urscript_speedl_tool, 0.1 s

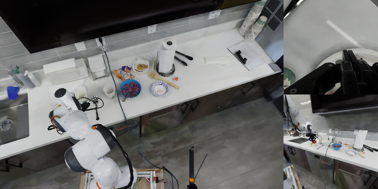R -464 1262 497, 0 100 1, -56 1 -83, 4. Camera 1360, 0 88 47, 100 0 0

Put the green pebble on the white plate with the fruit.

speedl(in_tool([-0.093, 0.024, 0.025, -0.01, 0.00, -0.19]), a=5)
rq_move(255)
